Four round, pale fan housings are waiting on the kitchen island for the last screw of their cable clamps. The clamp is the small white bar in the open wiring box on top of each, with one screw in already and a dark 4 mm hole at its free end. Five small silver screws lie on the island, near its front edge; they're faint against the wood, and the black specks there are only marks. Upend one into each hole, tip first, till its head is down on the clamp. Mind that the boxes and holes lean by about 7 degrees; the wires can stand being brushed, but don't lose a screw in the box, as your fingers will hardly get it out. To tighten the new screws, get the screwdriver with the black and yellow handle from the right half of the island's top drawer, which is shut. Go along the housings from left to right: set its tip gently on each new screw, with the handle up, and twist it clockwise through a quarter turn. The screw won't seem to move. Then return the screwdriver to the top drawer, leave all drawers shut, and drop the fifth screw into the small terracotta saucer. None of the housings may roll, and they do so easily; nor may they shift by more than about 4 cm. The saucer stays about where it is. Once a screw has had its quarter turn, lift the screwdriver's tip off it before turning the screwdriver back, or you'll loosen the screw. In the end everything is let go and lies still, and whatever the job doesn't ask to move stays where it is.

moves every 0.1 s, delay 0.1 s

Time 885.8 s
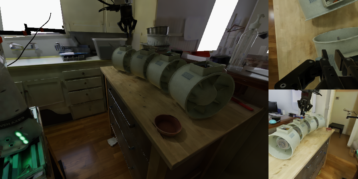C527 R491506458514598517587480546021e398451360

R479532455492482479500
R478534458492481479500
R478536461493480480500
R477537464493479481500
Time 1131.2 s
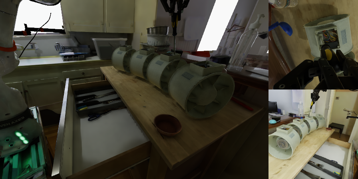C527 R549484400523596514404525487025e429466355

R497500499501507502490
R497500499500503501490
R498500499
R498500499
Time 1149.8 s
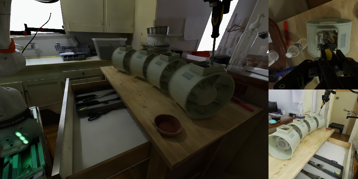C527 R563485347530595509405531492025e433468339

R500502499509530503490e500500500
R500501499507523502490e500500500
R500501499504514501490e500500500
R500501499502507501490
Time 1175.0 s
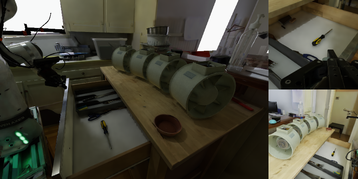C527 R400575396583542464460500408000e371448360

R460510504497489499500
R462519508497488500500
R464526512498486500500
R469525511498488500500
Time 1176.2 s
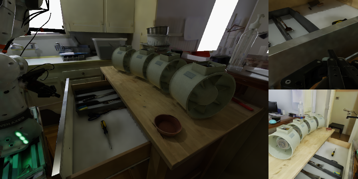C527 R383594402591542494493501400000e377461388

R493515505
R494512504
R494511504
R495511503
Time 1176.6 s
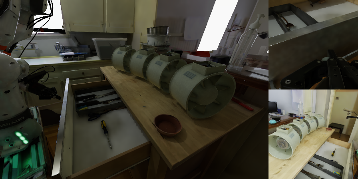C527 R383598403590543496495501400000e378464392

R496511503
R496510503
R495507502
R494505502
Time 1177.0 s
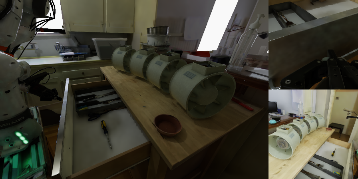C527 R384601403590543495495501400000e378466394

R494503502
R494502502
R495501502
R495501502
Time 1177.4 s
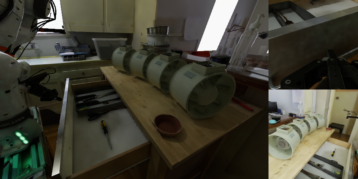C527 R383601403590543495494501400000e378467395

R495502502
R496502500
R498502499
hold
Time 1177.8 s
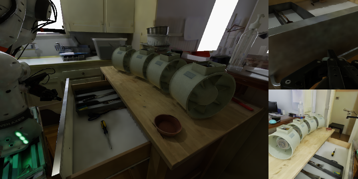C527 R382602404591541495495500400000e378469397

hold
R500498499
R500498499
R500498499
R500498499
R500498499
R500498500
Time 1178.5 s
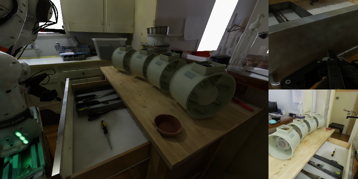C527 R382602404591541494494499400000e378470398

R500498500
R500498501
R502498502
R504498502
R507498504
R511499505
R514500506
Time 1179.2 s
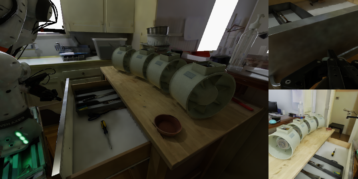C527 R382602404591541494493500400000e378470397

R517500507
R518501508
R518502508
R518503508498497501500
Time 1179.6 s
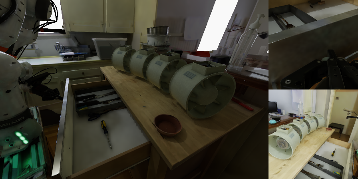C527 R385601406592540493492501400000e379469397

R518503508498497502500
R520504508498497502500
R523504509498497502500
R528504512498497502500
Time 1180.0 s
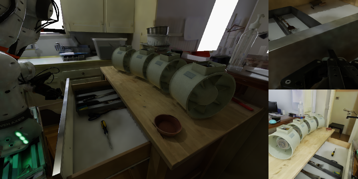C527 R388601408592539493492501400000e380469396

R533504514498498503500
R538504517498498503500
R542504519499498503500
R546504521499497503500
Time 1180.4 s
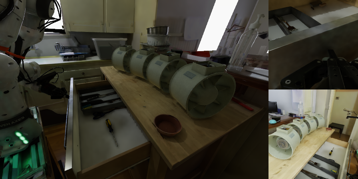C527 R396601411592538493492501400000e383468395

R549504523498497503500
R539504518498497503500
R539504518498497504500
R538505519498497504500
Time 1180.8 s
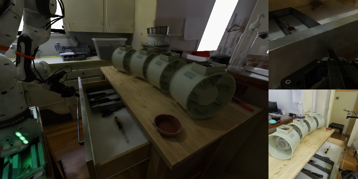C527 R407601417592538494492502400000e388467393

R535505518498498504500
R538506519498498504500
R542506521498498503500
R539506519498498503500
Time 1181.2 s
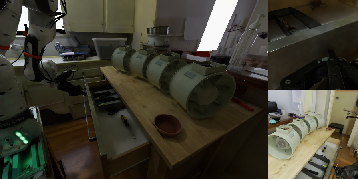C527 R419600422592538494493502400000e392465391

R542506521498498503500
R543506522498498504500
R537507519498498504500
R539507520498498504500
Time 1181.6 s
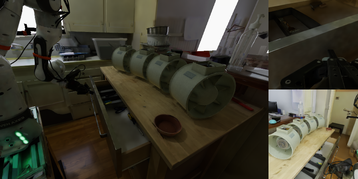C527 R430600428592538494493502400000e396466390

R541507521498498503500
R531508516498497503500
R532508517497497503500
R533510518497497504500
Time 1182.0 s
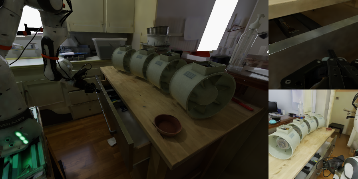C527 R440599433592538494492502400000e399466388

R534512518497498504500
R536513518498498504500
R535514518498498504500
R532515516498498504500
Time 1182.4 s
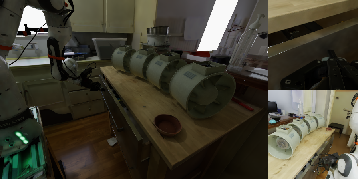C527 R449598438592538494493502400000e402467388

R528516514497498504500
R523516512497497504500
R516517509497497504500
R514517507497497504500
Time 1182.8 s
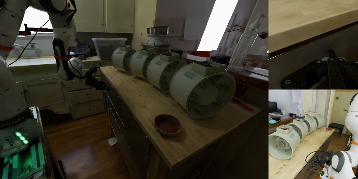C527 R456598441592538494492502400000e404468388

R512518506497497504500
R510518505498497504500
R511518505498497504500
R512518506498498504500
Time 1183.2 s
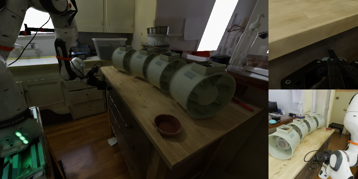C527 R459598443592538494493502400000e405468388

R513518506498498504500
R513518506497498504500
R512518506497497504500
R510518505497497504500
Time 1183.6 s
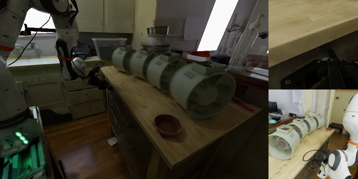C527 R461598444592538493492502400000e406469388

R508518504498497505500
R506518503498497505500
R506517502498497504500
R506517502498497504500
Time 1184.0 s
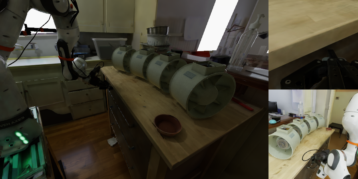C527 R462598444592538493492502400000e407469388

R506517502498497504500
R506515501498498504500
R505513500498498503500
R504510500
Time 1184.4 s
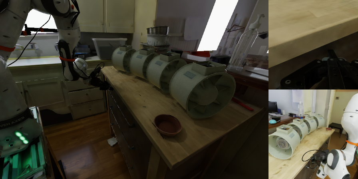C527 R462600445592540495494501400000e408470388

R502506500
R502503500
hold
hold
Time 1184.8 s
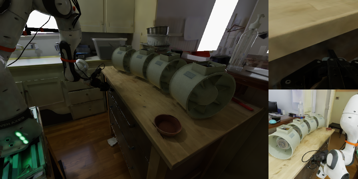C527 R463602444591541495495500400000e409471389

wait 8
R500499500
R497499499
R490497495
R483495491
R474490484502503500500
R466485477503506500500
R465478471506511500520
R468470466508514498520
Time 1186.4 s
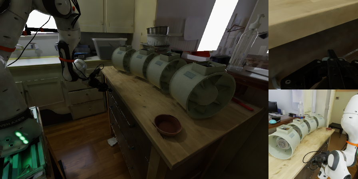C527 R458603443590543493492500400001e408470388

R476464464511518497518
R483463463512520496509
R489463462513522496500
R492465462513523497500
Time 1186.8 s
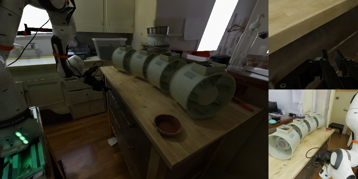C527 R453598437587546482476509403021e404465385

R494467461513524497500
R495469462513524497500
R496472463513524498500
R495474464514524498500
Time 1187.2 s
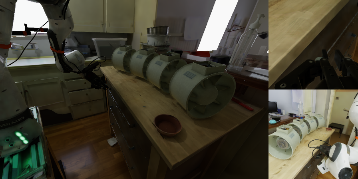C527 R454591429581549469454521414021e402461380

R496476465514524498500
R496477467514523499500
R497478468514523499500
R498479468514523499500
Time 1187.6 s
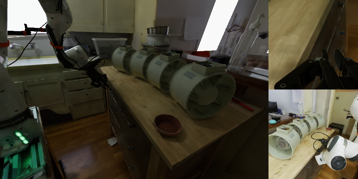C527 R456586422573554458436531430021e400457374

R500480468514523499500
R501482468514524499500
R502483468514524499500
R503483468514524499500
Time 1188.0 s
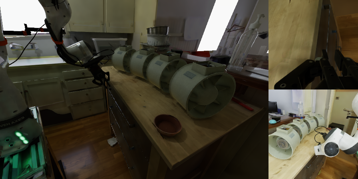C527 R460581416562561451422538450021e399454369

R504484469515524500500
R505484469515525500500
R505485469515525499500
R506486470514525499500
